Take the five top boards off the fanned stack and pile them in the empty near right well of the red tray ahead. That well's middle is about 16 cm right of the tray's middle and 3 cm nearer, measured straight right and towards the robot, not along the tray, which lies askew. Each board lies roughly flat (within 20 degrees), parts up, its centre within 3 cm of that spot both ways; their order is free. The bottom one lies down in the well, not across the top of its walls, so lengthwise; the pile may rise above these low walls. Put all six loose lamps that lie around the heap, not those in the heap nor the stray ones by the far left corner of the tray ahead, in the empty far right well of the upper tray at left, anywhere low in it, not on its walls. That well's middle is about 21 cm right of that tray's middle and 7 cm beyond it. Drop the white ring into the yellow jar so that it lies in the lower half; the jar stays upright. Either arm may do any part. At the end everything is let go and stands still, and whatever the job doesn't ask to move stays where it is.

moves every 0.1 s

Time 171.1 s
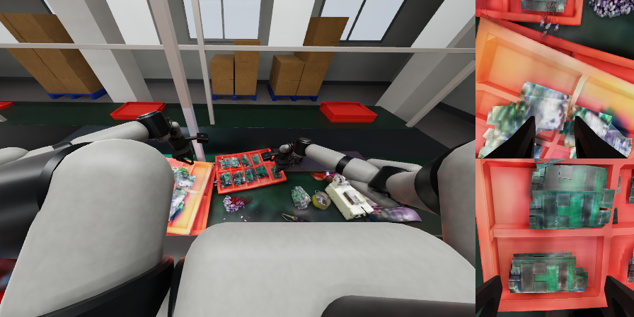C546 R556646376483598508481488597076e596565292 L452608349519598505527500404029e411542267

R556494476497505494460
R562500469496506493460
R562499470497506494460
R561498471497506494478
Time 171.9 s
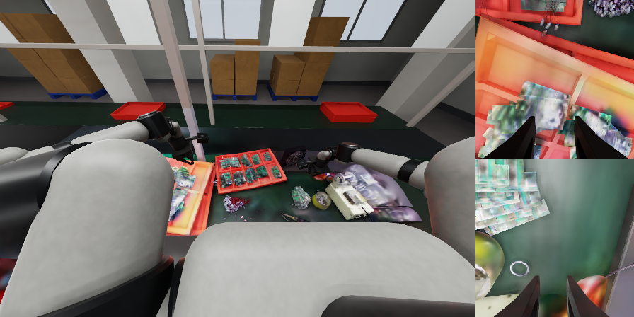C546 R602643357499600503494497600020e615550276 L452608349519598505527500404029e411542267

R544502476497504496500
R534505482498503497500
R521516488
R512525491
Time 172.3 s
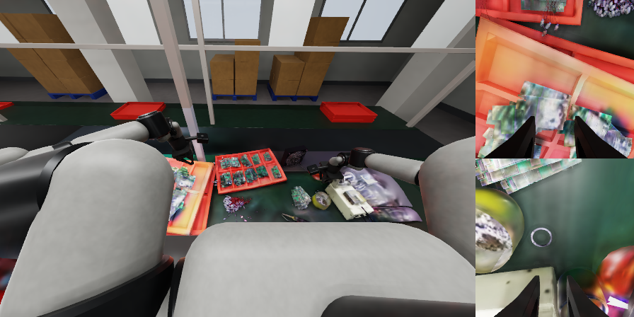C546 R614647350503600500497500600020e617549273 L452608349519598505527500404029e411542267

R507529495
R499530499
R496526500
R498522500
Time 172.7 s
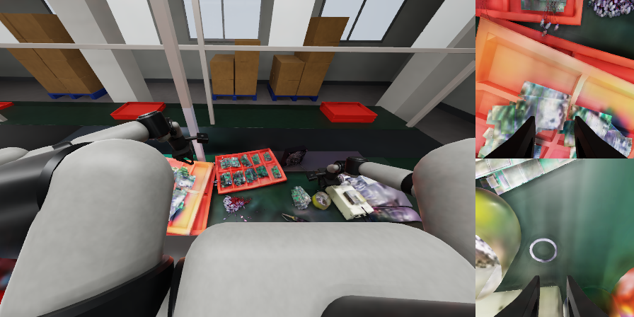C546 R615658349503600500497500600020e615556275 L452608349519598505527500404029e411542267

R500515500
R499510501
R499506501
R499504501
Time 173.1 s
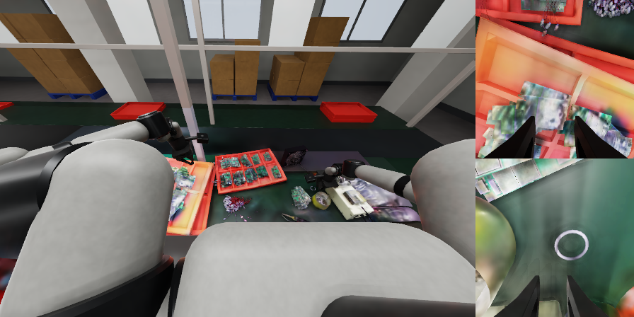C546 R615661350503600500497500600020e613559276 L452608349519598505527500404029e411542267

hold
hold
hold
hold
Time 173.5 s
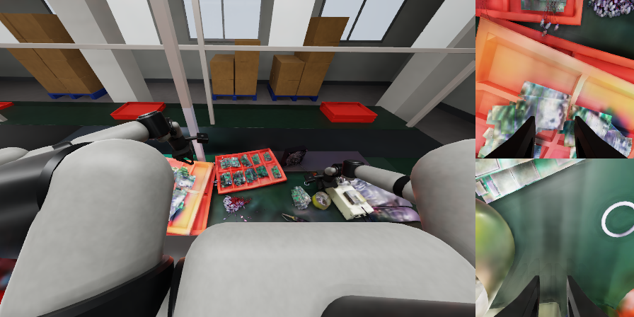C546 R615662350503600500497500600020e613559276 L452608349519598505527500404029e411542267

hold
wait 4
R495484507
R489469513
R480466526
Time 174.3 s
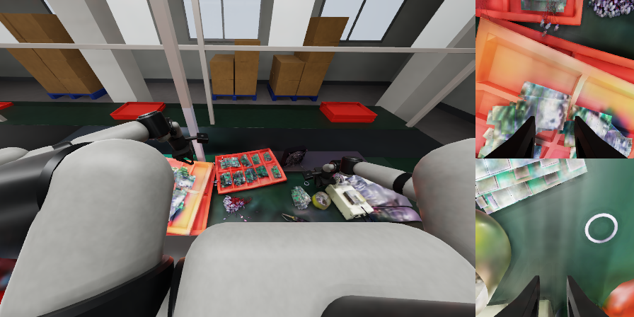C546 R611656353502600500497500600020e613558277 L452608349519598505527500404029e411542267

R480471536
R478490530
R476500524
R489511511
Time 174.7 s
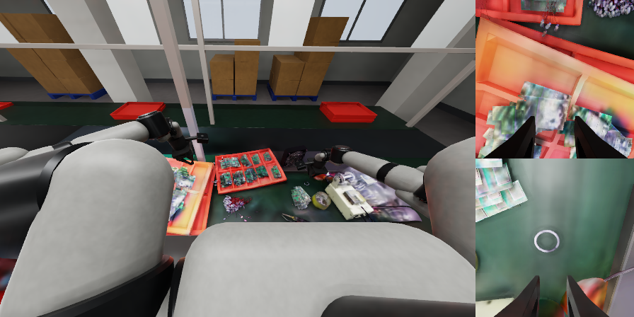C546 R604653364502600501497499600020e608560283 L452608349519598505527500404029e411542267

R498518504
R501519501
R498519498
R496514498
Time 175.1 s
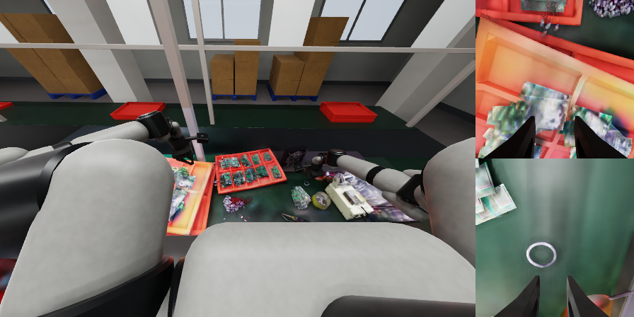C546 R604660364503600500497500600020e604564285 L452608349519598505527500404029e411542267

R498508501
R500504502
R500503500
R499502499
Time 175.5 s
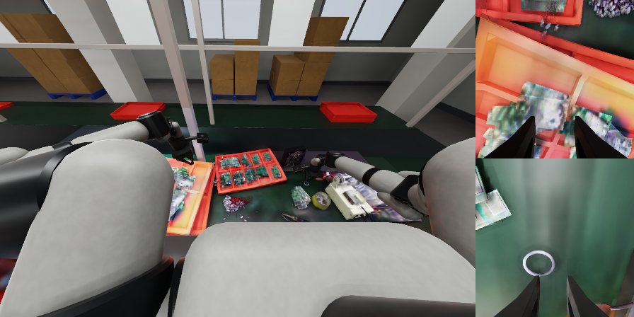C546 R604662365503600500497500600020e603566286 L452608349519598505527500404029e411542267

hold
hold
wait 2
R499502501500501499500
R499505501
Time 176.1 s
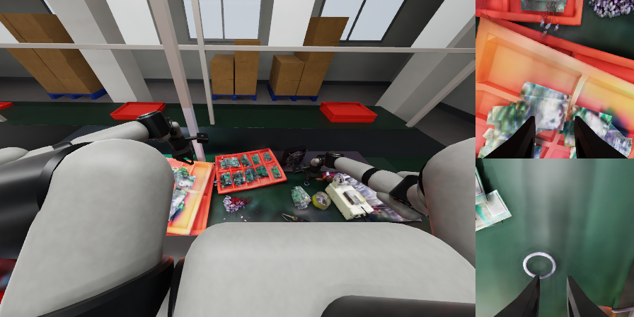C546 R604663365503600500497500600020e603566286 L452608349519598505527500404029e411542267

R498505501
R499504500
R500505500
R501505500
